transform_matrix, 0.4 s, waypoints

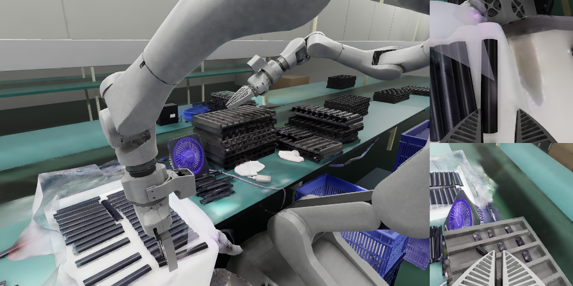R 661 66 251, 42 66 -62, 90 -39 20, 7. L 334 562 25, -3 -14 -99, -98 18 0, 43. Camera -94 782 490, 71 -60 -36, -64 -77 0
right matrix: 0.112 0.898 0.425 0.661 0.637 -0.393 0.663 0.066 0.763 0.196 -0.616 0.251; gripper: 0.007
left matrix: -0.182 -0.983 -0.027 0.334 -0.972 0.184 -0.142 0.562 0.145 0.000 -0.989 0.025; gripper: 0.043

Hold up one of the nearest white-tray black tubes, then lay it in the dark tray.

right matrix: 0.112 0.899 0.423 0.659 0.635 -0.392 0.666 0.083 0.765 0.194 -0.614 0.249; gripper: 0.009
left matrix: -0.182 -0.983 -0.027 0.333 -0.973 0.184 -0.142 0.560 0.145 0.000 -0.989 0.023; gripper: 0.042
